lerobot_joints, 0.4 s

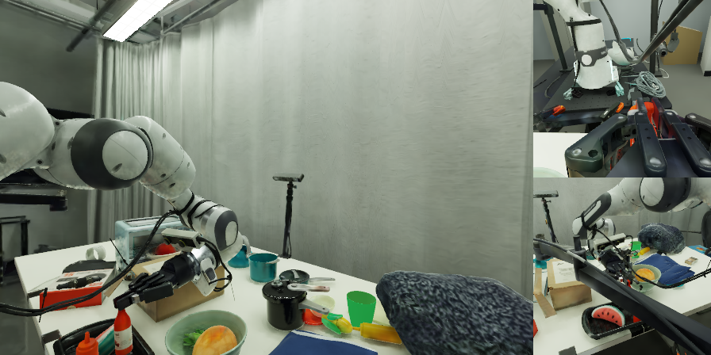R joints 16 54 2 -74 13 50 17, 375 189 146, -98 -12 -17, -11 99 -7, 14. Camera 192 -406 429, 72 69 -3, 69 -72 1
{"j1.pos": 16.5, "j2.pos": 53.7, "j3.pos": 1.8, "j4.pos": -74.1, "j5.pos": 13.3, "j6.pos": 49.6, "j7.pos": 16.6, "grip.pos": 16}

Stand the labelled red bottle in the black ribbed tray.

{"j1.pos": 15.4, "j2.pos": 57.0, "j3.pos": 2.9, "j4.pos": -70.5, "j5.pos": 14.5, "j6.pos": 47.5, "j7.pos": 14.4, "grip.pos": 0}
